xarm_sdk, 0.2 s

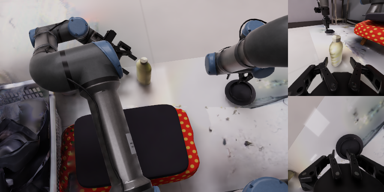R 552 -393 86, 0 -1 -100, -71 -71 0, 43. L 686 25 90, -48 -76 -45, -85 53 1, 78. Camera -125 100 1213, 50 -8 -86, -16 -99 0
right.set_servo_cartesian([552.3, -392.7, 85.9, 179.8, -0.2, -45.0])
right.set_gripper_position(420)
left.set_servo_cartesian([685.6, 25.4, 89.9, 179.3, -63.2, -121.4])
left.set_gripper_position(758)

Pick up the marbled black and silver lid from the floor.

right.set_servo_cartesian([551.6, -391.8, 80.0, 179.7, 0.1, -45.0])
right.set_gripper_position(320)
left.set_servo_cartesian([683.5, 37.3, 104.2, 180.4, -64.2, -121.9])
left.set_gripper_position(676)
